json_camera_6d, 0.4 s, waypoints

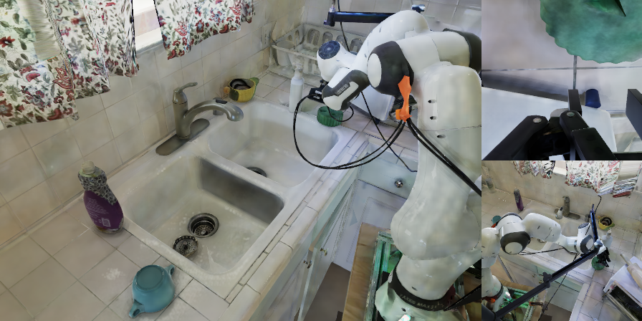R 395 -244 1362, 36 29 89, -81 -38 45, 40. Camera 761, 0 -77 -64
{"arm": {"position": [0.395, -0.244, 1.362], "rotation": [-0.467, 0.879, -0.099, -0.808, -0.379, 0.450], "gripper": 0.040}}

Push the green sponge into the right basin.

{"arm": {"position": [0.384, -0.202, 1.387], "rotation": [-0.462, 0.881, -0.097, -0.813, -0.377, 0.443], "gripper": 0.040}}
